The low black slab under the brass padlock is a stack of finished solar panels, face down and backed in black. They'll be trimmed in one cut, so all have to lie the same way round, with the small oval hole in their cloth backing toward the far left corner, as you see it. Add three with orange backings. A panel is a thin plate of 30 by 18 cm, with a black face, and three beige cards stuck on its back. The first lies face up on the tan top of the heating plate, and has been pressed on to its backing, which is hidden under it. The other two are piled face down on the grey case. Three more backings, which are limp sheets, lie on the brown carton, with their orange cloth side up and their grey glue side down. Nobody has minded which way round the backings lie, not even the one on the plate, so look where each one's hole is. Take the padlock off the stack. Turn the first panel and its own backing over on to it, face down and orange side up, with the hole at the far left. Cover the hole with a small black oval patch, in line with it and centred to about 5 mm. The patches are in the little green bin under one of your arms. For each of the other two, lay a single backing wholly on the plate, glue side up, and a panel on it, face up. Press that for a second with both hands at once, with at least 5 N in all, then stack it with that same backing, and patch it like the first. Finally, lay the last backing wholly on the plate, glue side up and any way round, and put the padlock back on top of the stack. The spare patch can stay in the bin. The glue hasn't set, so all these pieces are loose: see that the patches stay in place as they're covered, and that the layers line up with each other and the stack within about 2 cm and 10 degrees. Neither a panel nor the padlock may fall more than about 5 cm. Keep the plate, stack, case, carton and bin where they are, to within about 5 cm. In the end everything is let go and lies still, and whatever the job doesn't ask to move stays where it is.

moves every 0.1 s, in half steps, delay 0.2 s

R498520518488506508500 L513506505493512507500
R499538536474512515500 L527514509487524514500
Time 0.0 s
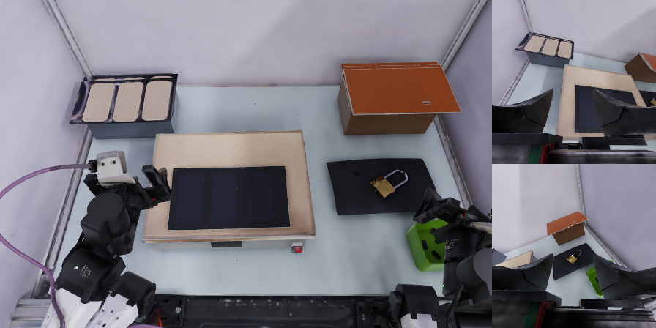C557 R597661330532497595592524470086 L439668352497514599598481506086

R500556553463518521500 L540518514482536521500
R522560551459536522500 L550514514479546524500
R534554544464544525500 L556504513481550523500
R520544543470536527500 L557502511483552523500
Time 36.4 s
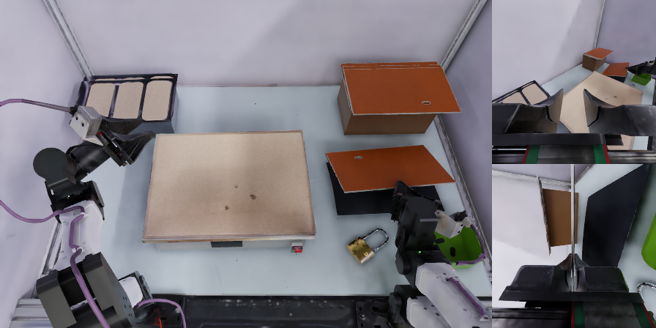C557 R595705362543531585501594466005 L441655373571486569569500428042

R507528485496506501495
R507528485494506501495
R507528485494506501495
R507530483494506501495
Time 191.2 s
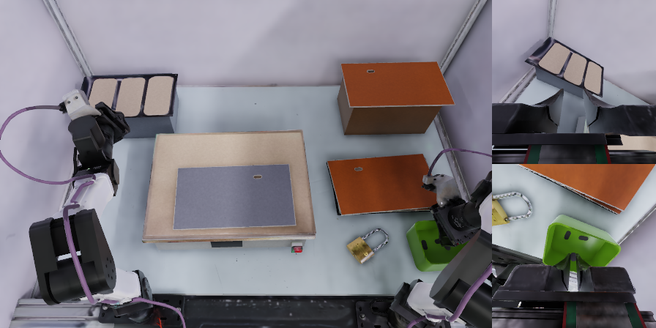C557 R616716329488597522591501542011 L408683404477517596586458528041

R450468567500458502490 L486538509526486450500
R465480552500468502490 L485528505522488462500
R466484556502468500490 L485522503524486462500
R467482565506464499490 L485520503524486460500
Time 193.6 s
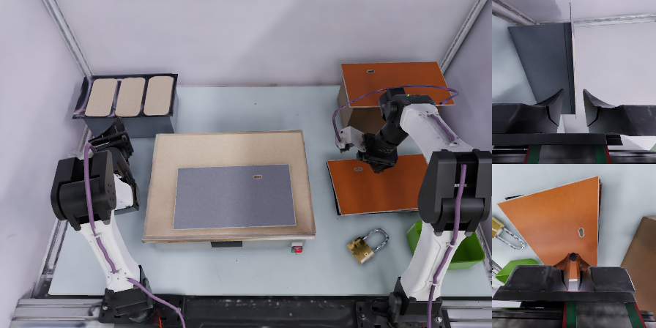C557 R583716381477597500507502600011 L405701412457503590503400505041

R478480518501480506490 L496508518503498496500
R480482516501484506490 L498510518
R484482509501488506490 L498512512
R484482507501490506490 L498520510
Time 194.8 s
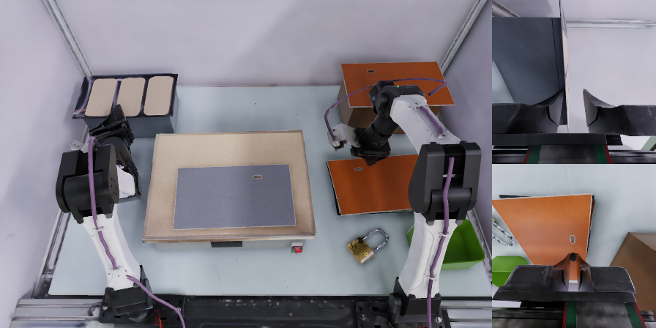C557 R580716386477597497495502600011 L404697420456498590500400498041

R492492498 L498530498492500498500
R495496497 L498526498494498499500
L498520498
L498510498
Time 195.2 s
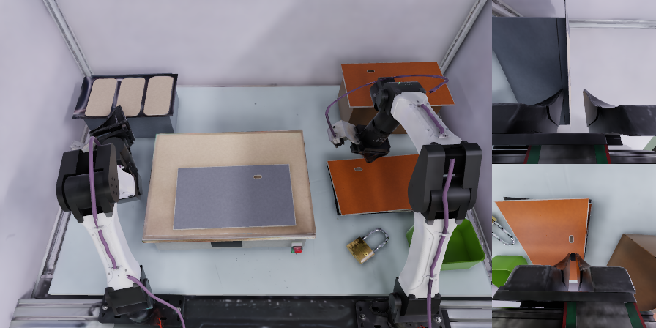C557 R579714386475597497493501600011 L404699420456500590500400500041

L501504496
hold
hold
hold
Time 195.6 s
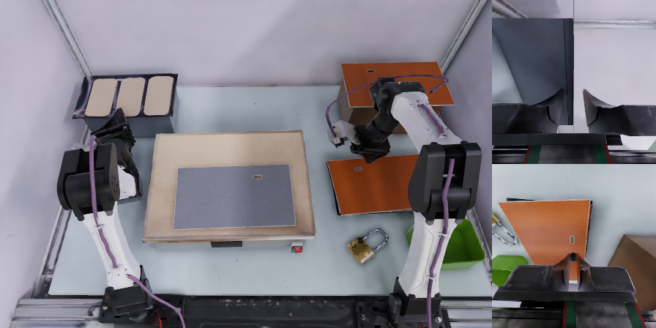C557 R578714386474596496493502600011 L404701420456502590499400501041

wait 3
L500496500
L500494500
L500494500
L500494500
L500494500
L500496500
hold
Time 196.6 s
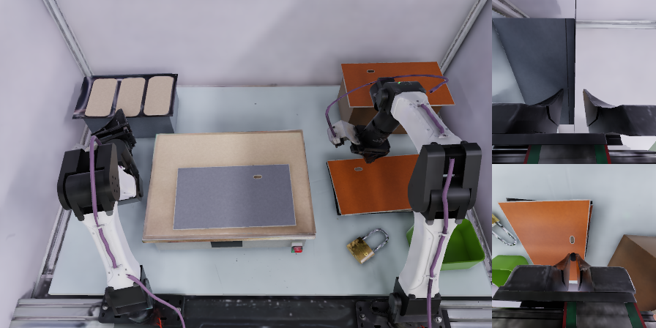C557 R578714386474596496493502600011 L404701419456502590499400501041

hold
hold
hold
hold
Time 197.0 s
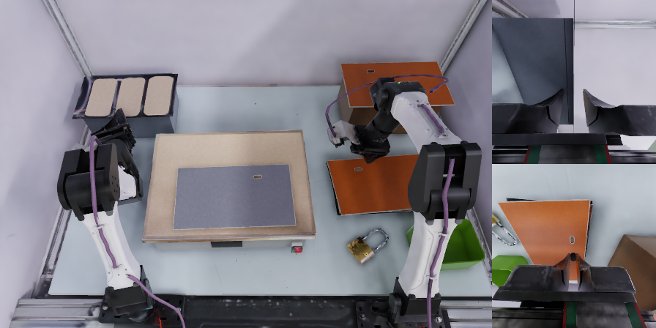C557 R578714386474596496493502600011 L404701419456501590499400501041

R490514498502498498490 L500500500500500500460
R476526495 L500500500500500500460
R465540491500496498490 L498500500500500500474
R462544484500496498490
R477536491
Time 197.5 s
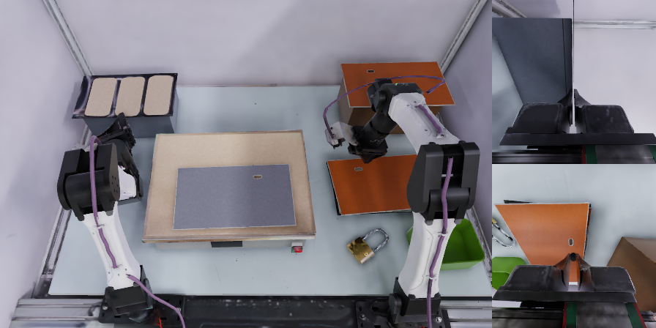C557 R576716386474597496491501600011 L404701419456500590499400500002

R493532496
R504516501
R508508500
R509506496 L498480500
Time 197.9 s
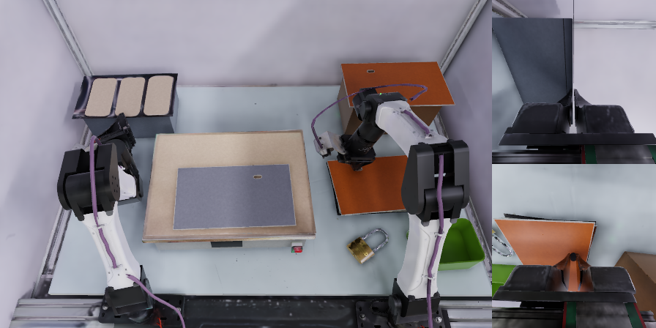C557 R571722385474597496487501599011 L404701419456501590499400500002

R508506491 L498458500
R508506489 L498436500499500506499
R508502491 L498414500500500512499
R507496495 L500400500503500523499
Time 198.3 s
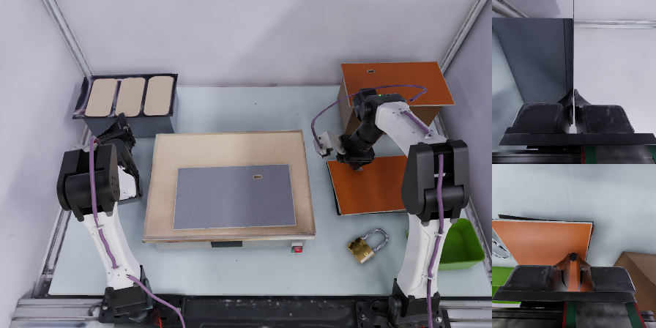C557 R571723385474597496488501599011 L404700419456503590499400503002

R507496495 L498400502504500531499
R507496495 L499408504503500533499
R507496495 L499426506505500526499
R505496497 L499426504507500524499
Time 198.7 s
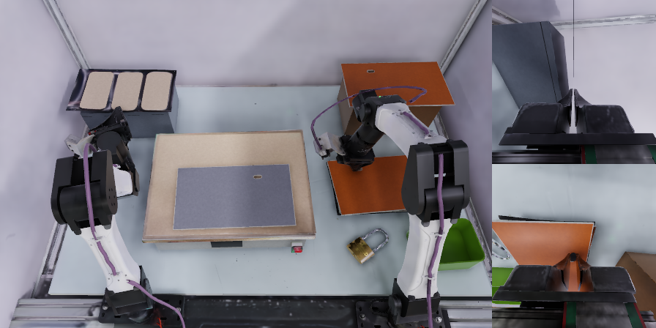C557 R571723385475597497489500599011 L404691419456500590509400505002

R504496499 L499428504508500522499
L499424504510502522499
L501416504512502521499
L501416504513502519499
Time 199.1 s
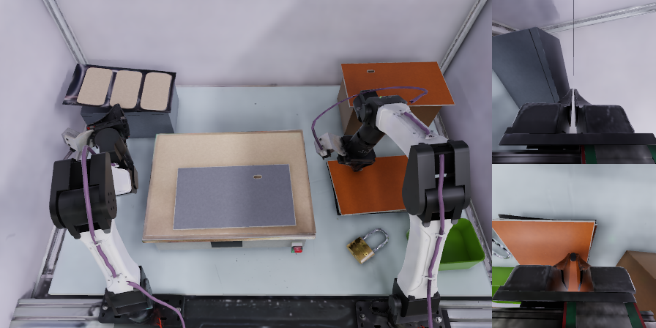C557 R572723385475597497489501599011 L404690419455499590517402508002

L502418502513502519499
L502420502513502519499
L502424502513504517499
L502430502512504513499
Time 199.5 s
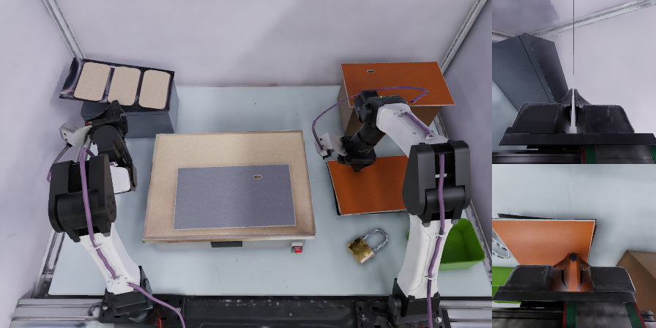C557 R572723385475597497489501599011 L404686419455497589523403508002

L504434503512504511499
L504438503513504509499
L504438503513504507499
L502438502515504507499
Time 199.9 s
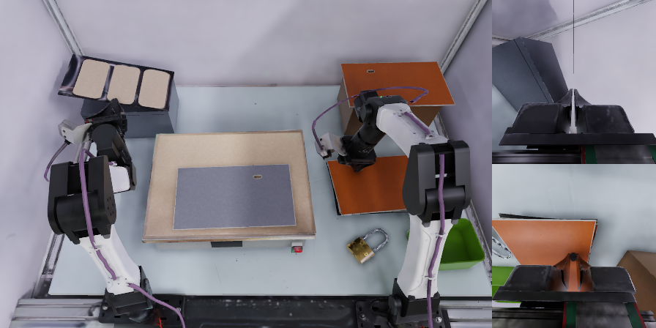C557 R572723384475597496489501599011 L404685419456496590526404508002

R497498504 L502442502513504505499
R497498504 L502460500509502504499
R497498504 L500484500
R497498504
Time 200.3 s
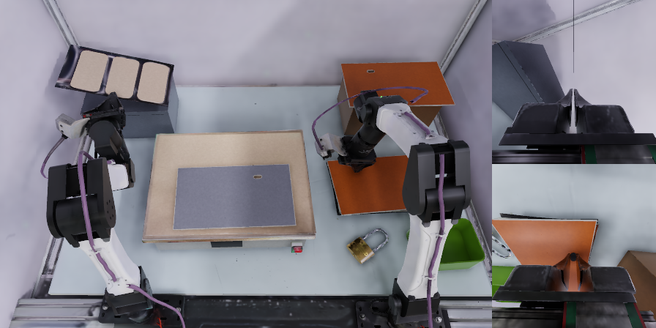C557 R572723384475597496489502599011 L405677419458489590529404502002

R497498504 L498508500
R497498504 L498506500
R497498504 L498506500
R497498504 L498506500
R497498504 L498506500
R499498504 L498506500
L498506500
L498506500
L498506500
L498506500
L500506500
L500508500
L500508500
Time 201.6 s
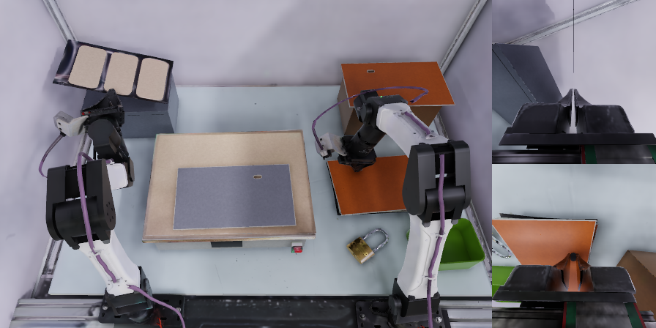C557 R572723384475597496489501599011 L405676419458488590530404501002

L500508500
L500510500
L500510500
R498502500 L500508500
R498504500 L500510500
R498506500 L500508500
R496508499 L500506500
R498508500500500500514 L500504500
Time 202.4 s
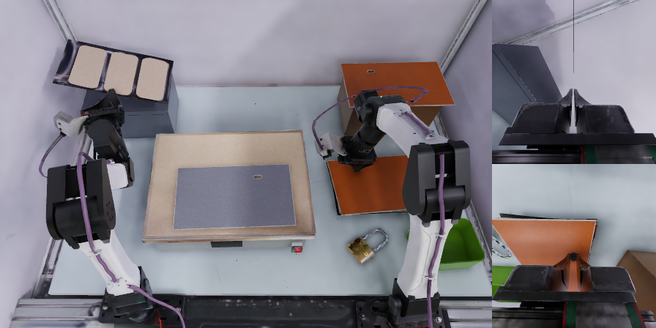C557 R572723384475597496489501599011 L405676419458488590530404501002

R498508500500500500507
R496508497498500500506
R496508497
R496508497
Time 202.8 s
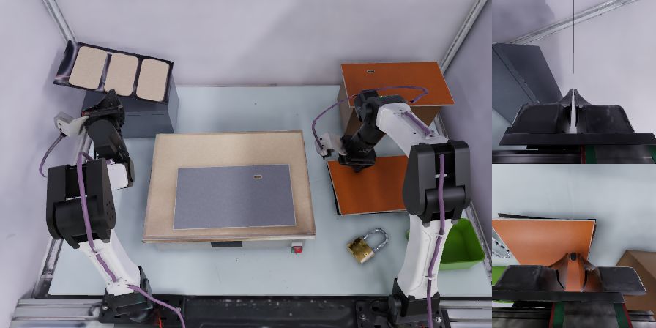C557 R572723385475597497489501599019 L404677419458489590529404502002

R498508498
R498508498
R499492496
R499478496
R509446496
R517414495
R516426491
R514452482
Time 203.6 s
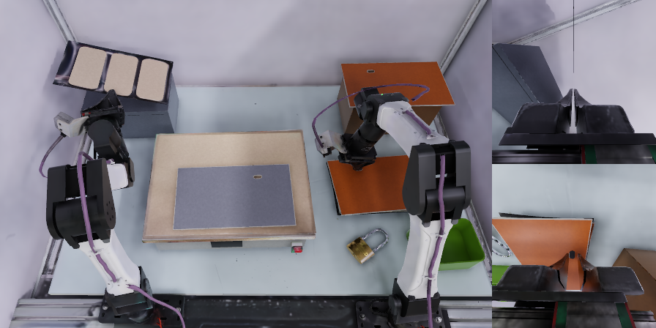C557 R572720386475597498489499599018 L404677419458489590529404502002

R513482474492500498500
R511494478492500498500
R509494484
R511494486
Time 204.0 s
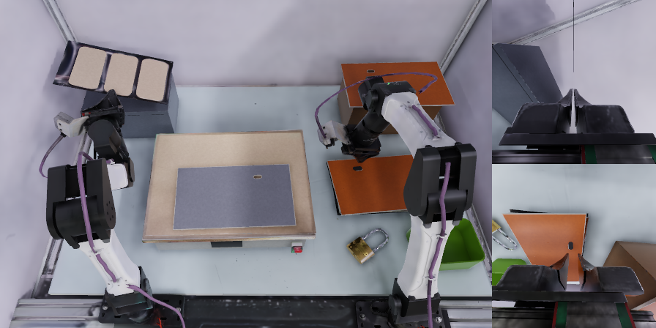C557 R572712386475597499490499599018 L404677419458489590529404502002

R509494487
R508496491
R505498497
R502500498
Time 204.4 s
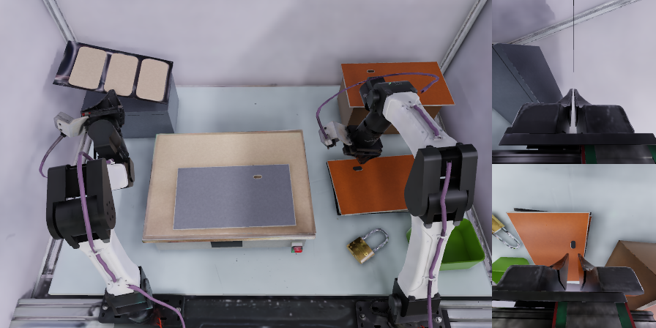C557 R573712385475597497490501600018 L404677419458489590529404502002

hold
hold
hold
R486476489504504513506 L518484483493506513499
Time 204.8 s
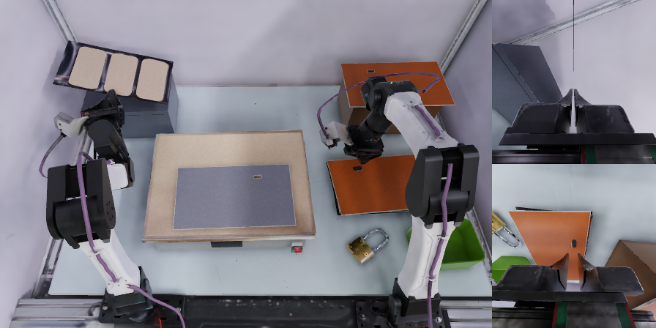C557 R573711385475597497490501599018 L404677419458489590529404502002

R470450478509508528506 L535466466488510528499
R455426469512512543508 L553448449481514541499
R442410466514516552500 L565416442484520550499
R435410469515518556506 L575404442485524554499
R429420467510518559500 L579422444481524555499
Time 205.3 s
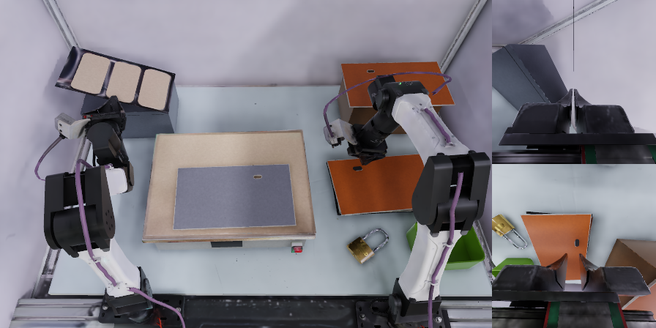C557 R571702380464593504493493600026 L408674414461491592541409509002

R429424469510516561506 L576450446472524556499
R427420477512516562500 L576468446469522555499
R429416479514516562506 L574472446466522556499
R426410481514516562500 L573464443468522557499
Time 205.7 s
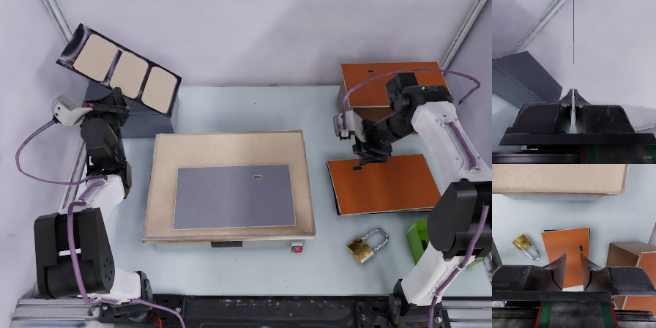C557 R564690373444582512503488599032 L417661405472489595562422509002

R428408483514516564505 L571452443470522557499
R430406484514516564500 L569440442472522556499
R431404486514516564500 L567438440474522556499
R433402487516514564500 L566444438474522556499
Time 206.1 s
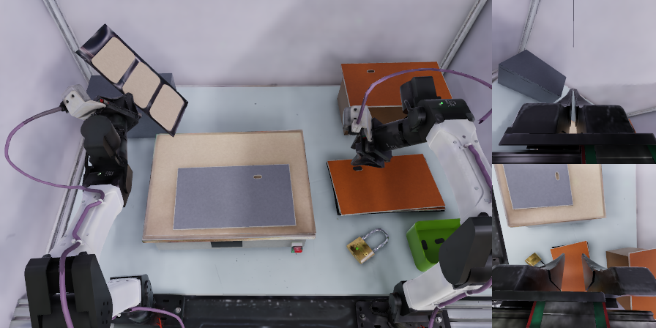C557 R556678367428565523516482597037 L427655398483497599580441512002

R438408494515512558500 L562454437472520558499
R444416497514508554500 L558460436472518558499
R450430504510504543500 L552466433472516558499
R458446508507500534500 L547472430474514556499
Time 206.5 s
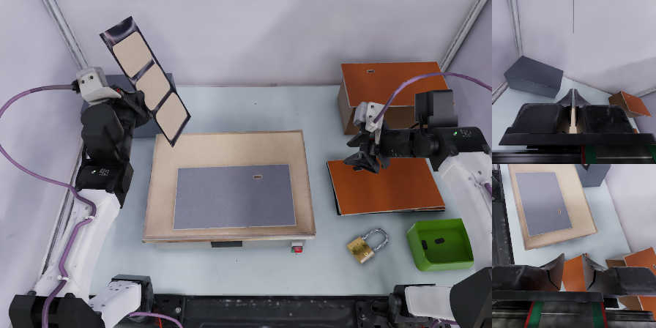C557 R550668362418547534528481594038 L437647391494503600591460507002

R465458511505498526500 L541480429478514557499
R471470511504496521500 L539486430482514558499
R477478512505496515500 L534492433490514557499
R480484510504494511500 L531492435499514557499
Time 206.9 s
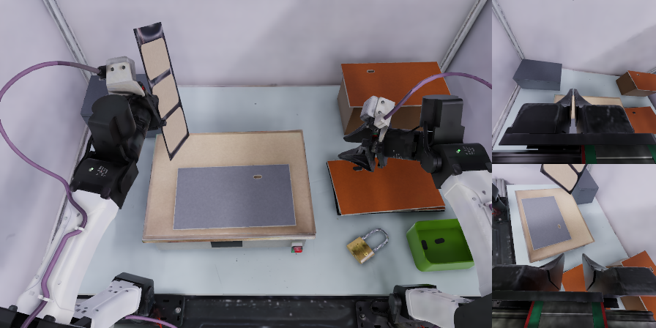C557 R547661362415534539535482592038 L448643382504515599599487498002

R482486509504494509500 L527494438505516556499
R482488509505494507500 L524494440511516555499
R482488509505494507500 L524506444511516557499
R484492507503494507500 L527518446511516557499
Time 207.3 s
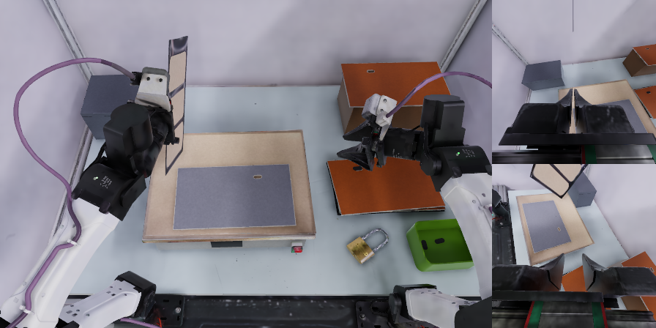C557 R546660362414531540536483592038 L457643373511517598598512486002

R492496509503496505500 L528522451511516557499
R496500507 L528524453513516556499
R498506508 L526524452514516554499
R501508506 L528522455516516552499
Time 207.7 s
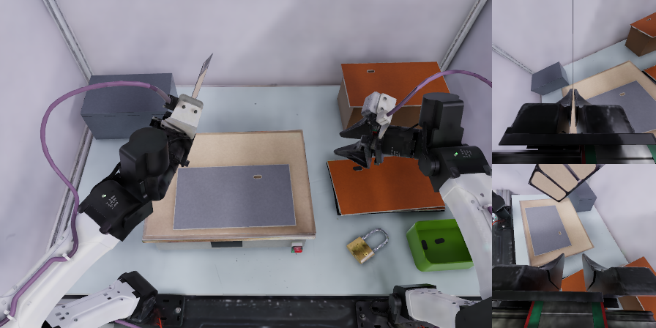C557 R544658362412528538534481592038 L464649365520519596589539474002

R502506502 L527522457519516549499
R502504500 L529526457519514549499
L529530459519514547499
L529532459517514546499
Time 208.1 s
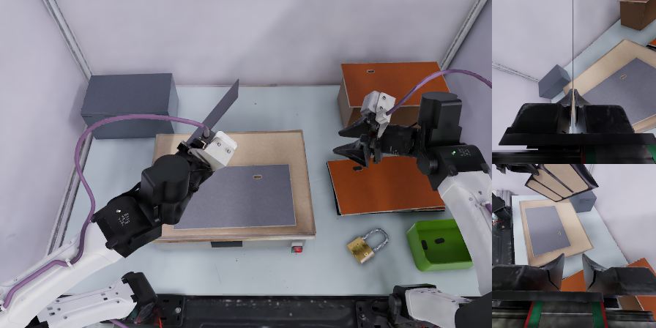C557 R544659363412528538534482592038 L472657357527521594571561466002

L528536461517514546499
L529540459517516546499
L533544460517516546499
L535550460517516548499
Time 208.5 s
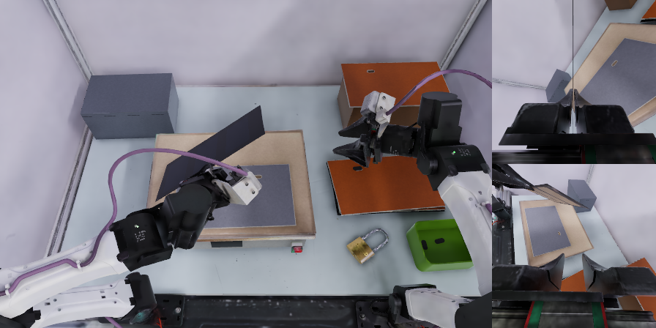C557 R544659363412528538534482592038 L478665350534523591549578462002

L534550464515514546499
L529544469514512540499
L521532476514508533499
L509514487510502520499
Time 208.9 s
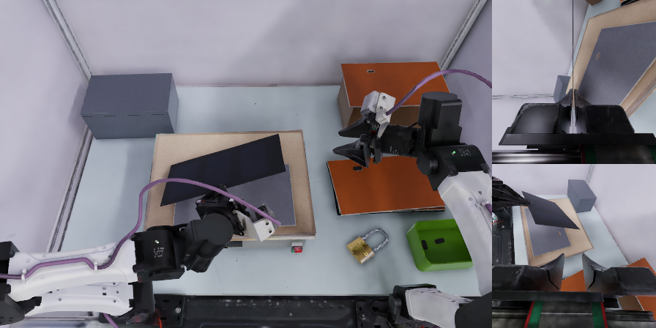C557 R544659363412528538534482592038 L485674344539527588527588462002

L506510489509502516499
L504510491509502514499
L507514487509502516499
L506514489507502516499
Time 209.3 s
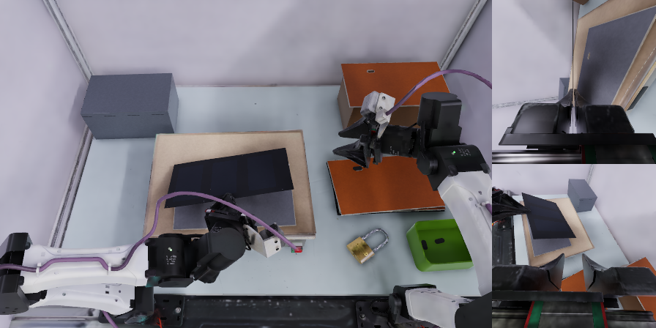C557 R544659363412528538534483592038 L488678341540528587515592463002

L506510491507502514499
L504508493506500511499
L502508492506500511499
L502510492506500511499
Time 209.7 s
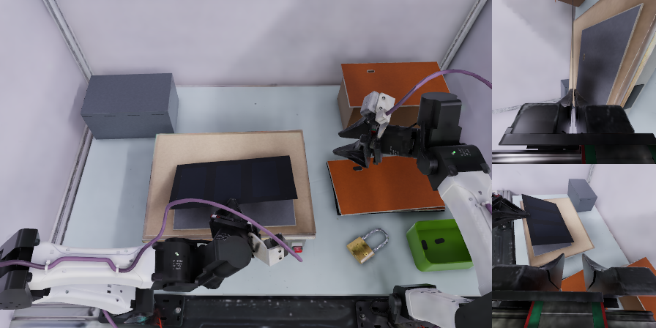C557 R544659363412528538534483592038 L490681339541530586508593464002

L499506494506500509499
L496502497507498507499
L494498499507498506499
L494494501505496505499
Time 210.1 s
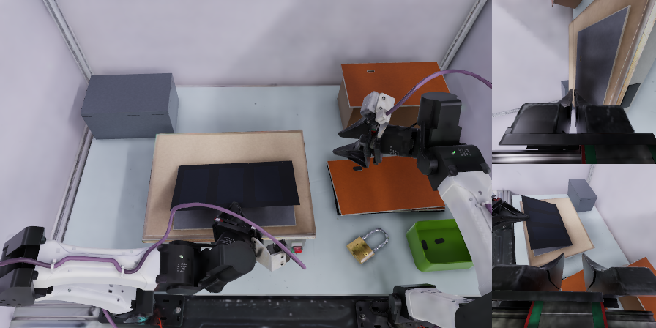C557 R544659363412528538534483592038 L491684338542531585503593464002

L494494501505498503499
L494494501505496503499
L494494499505498503499
L496496499
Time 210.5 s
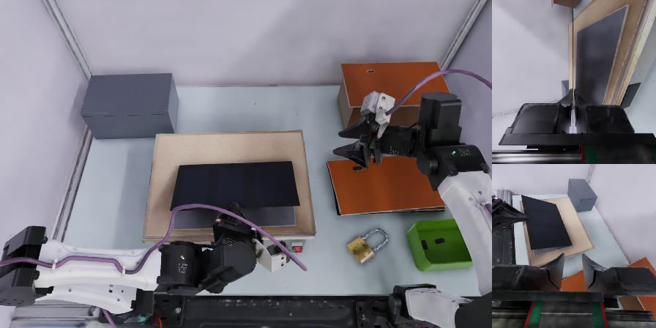C557 R544659363412528538534483592038 L491683338541530586503594466002

hold
hold
hold
hold
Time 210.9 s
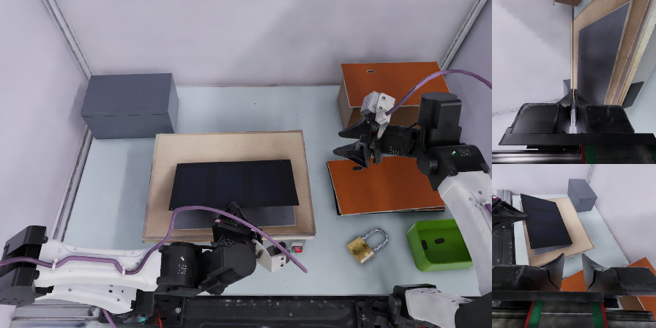C557 R544659363412528538534483592038 L490683338540529587502595467002

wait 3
L500508500
L500516498
L501524496
L503526496
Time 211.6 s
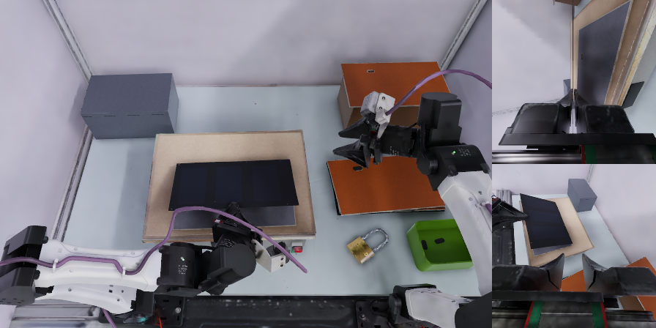C557 R544659363412528538534483592038 L490684338540529587502595468002

L505522497486500499514
L504518499472500496510
L504516499460500496520
L505516497452502496510
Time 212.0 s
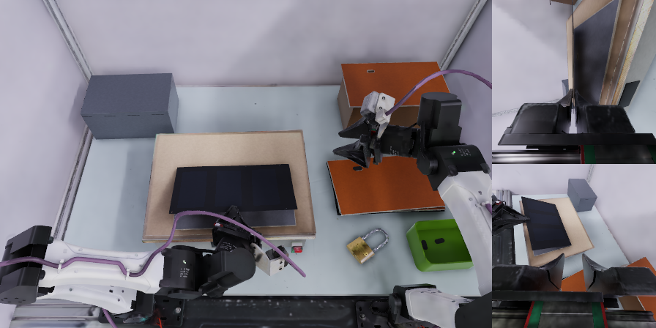C557 R544659363412528538534483592038 L490688337540532586500594465013

L502528490453502499508
L501544484454504503500
L500552480456504503500
L500548482457504501500
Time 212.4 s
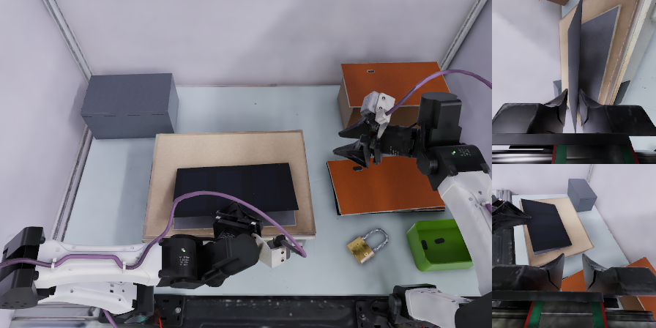C557 R544659363412528538534483592038 L491688338541545580504586450022

L502540482457502500500
L502534482458502498500
L504522468468502498500
L503510456476502499500
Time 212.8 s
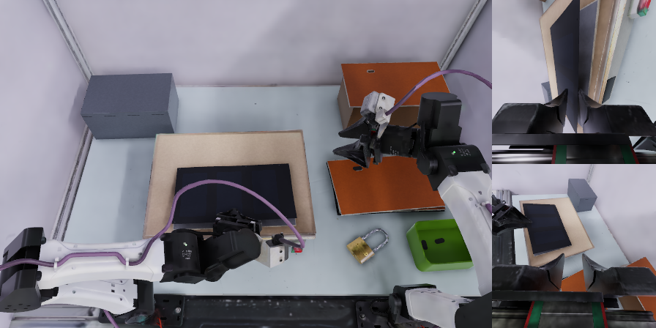C557 R544659363412528538534483592038 L490694336540556572502579438022

L502486458482502498500
L503466464486500499500
L496454489482498500500
L491454504475496503500
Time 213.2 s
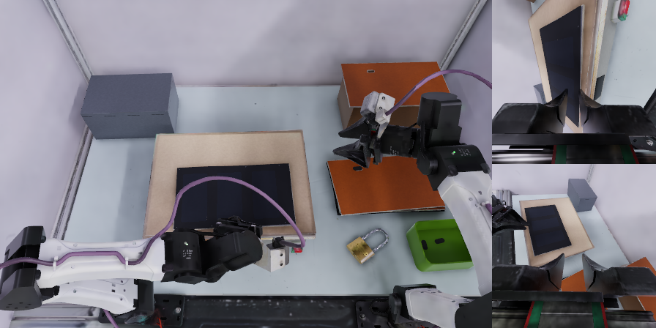C557 R544659363412528538534483592038 L491695332542562567502573432022

L486472528462498507495
L485490544451500509495
L486510550443506511492
L493518545437514510495
